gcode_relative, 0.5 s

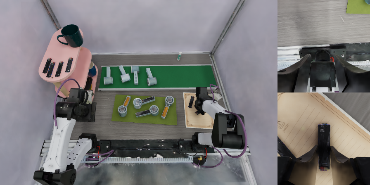R 235 -387 26, 29 -53 -80, -84 -54 5, 22. L 116 298 185, 34 -2 -94, -5 -100 0, 46. Camera -166 16 966, 49 2 -87, 0 -100 -2

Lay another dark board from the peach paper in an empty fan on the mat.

T1 G91 G1 X13.9 Y99.3 Z48.1 A-1.0 B-1.0 C10.7 S8.1
